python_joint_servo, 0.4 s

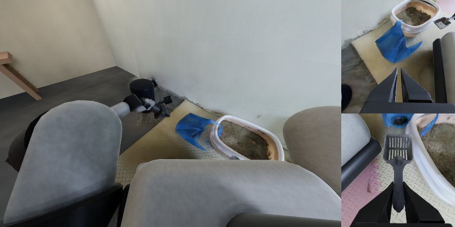R joints -20 89 -102 -78 41 -57 1, 140 -405 155, 56 38 -74, 58 -81 2, 22. L joints -19 56 -30 -125 18 33 -50, 480 68 301, 13 -69 -71, -98 -18 0, 9. Torso joints 26. Base. Camera 64 59 753, 69 -1 -72, 0 -100 1
right.servo_j([-0.341, 1.554, -1.773, -1.366, 0.712, -0.997, 0.020])
right.gripper.move(0.022)
left.servo_j([-0.339, 0.980, -0.529, -2.174, 0.316, 0.572, -0.869])
left.gripper.move(0.009)
torso.move(0.026)
base.move(0.000, 0.000, 0.000)

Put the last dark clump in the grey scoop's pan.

right.servo_j([-0.071, 1.347, -1.603, -1.044, 0.823, -1.207, -0.019])
right.gripper.move(0.000)
left.gripper.move(0.008)
base.move(0.000, 0.000, 0.001)
